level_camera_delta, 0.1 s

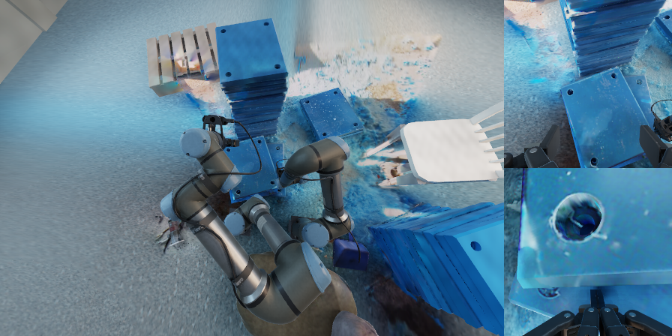R 176 1237 264, -28 92 -27, -22 21 95, 1. L -160 590 317, 3 87 49, 99 2 -10, 88. Camera 1317, -6 95 30, 100 6 0

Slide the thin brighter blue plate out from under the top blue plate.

R500500498500500500499
